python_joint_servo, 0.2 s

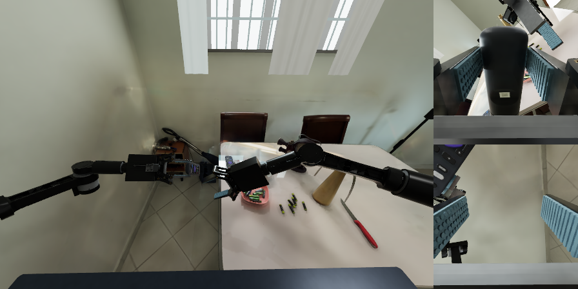R joints -5 38 -104 128 42 45, 439 17 192, 8 84 -54, -19 -52 -83, 75. L joints 17 21 -96 7 -55 -34, 494 102 242, 10 -99 -13, -73 2 -68, 46. Torso joints 189. Base. Camera 101 0 623, 82 -2 -57, -2 -100 1
right.servo_j([-0.093, 0.659, -1.818, 2.233, 0.735, 0.785])
right.gripper.move(0.075)
left.servo_j([0.291, 0.371, -1.683, 0.116, -0.958, -0.592])
left.gripper.move(0.046)
torso.move(0.189)
base.move(0.000, 0.000, 0.000)

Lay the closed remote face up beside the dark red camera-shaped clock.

right.servo_j([-0.142, 0.629, -1.839, 2.286, 0.606, 0.942])
right.gripper.move(0.076)
left.gripper.move(0.030)
